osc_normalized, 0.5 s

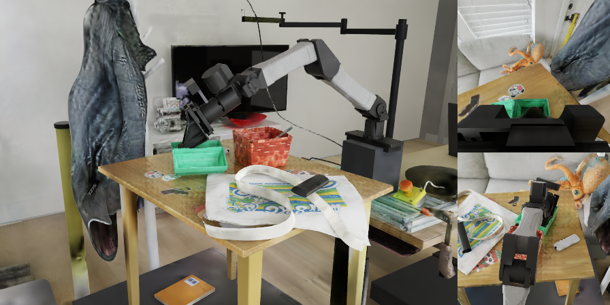R 660 -87 54, 78 -31 -55, -37 -93 0, 35. Camera 1140 924 367, -50 -82 -28, -85 52 0

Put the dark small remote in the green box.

[-0.002, 0.000, -0.005, 0.000, 0.000, 0.000, 1.00]
